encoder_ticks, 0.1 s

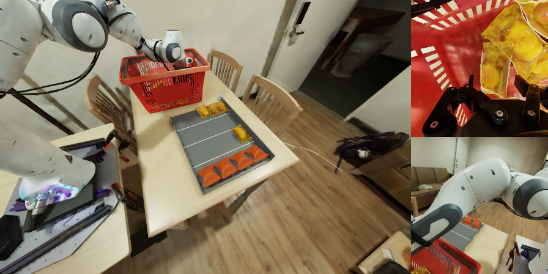R joints 30 59 1 -69 -7 128 -28, 653 382 53, 4 -6 -100, -90 44 -6, 77. Camera 385 -421 575, 29 53 -80, 88 -48 -1
2394,2718,2064,1267,1970,3506,1733,77

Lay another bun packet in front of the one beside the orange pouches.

2381,2746,2076,1275,1979,3541,1715,77
